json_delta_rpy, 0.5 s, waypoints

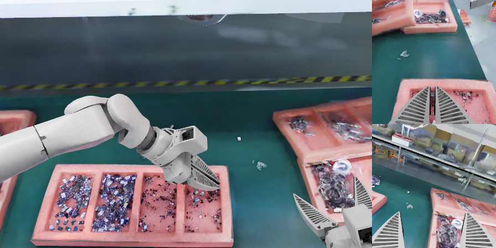R 360 -258 164, 93 0 -37, 12 -94 31, 119. L 448 -30 57, -3 -64 -77, -100 4 0, 7. Camera 10 46 796, 66 -1 -75, -3 -100 -1

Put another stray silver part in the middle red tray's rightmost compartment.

{"left": {"position": {"x": -4.2, "y": 9.8, "z": -9.9}, "rotation": {"roll": -0.2, "pitch": -0.2, "yaw": 0.0}, "grip": 0.00}}
